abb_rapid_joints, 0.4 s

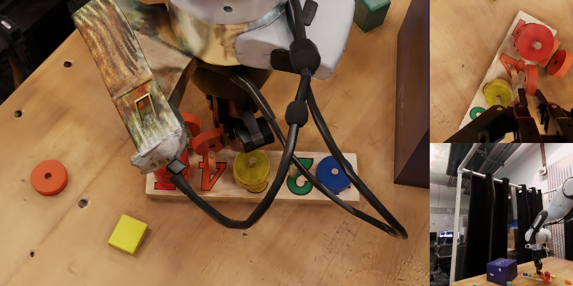R joints -1 18 -6 -118 3 137 -75, 589 -71 59, 2 1 -100, -91 41 -1, 10. Camera 768 -289 581, -30 34 -89, 75 67 0
MoveAbsJ [-1.1,18.0,-6.3,-118.2,2.8,136.8,-74.9], vmax, fine, tool0;
g_MoveTo 9.9;

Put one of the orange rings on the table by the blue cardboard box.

MoveAbsJ [8.0,10.3,-10.2,-132.5,-15.5,158.3,-53.7], vmax, fine, tool0;
g_MoveTo 0.2;
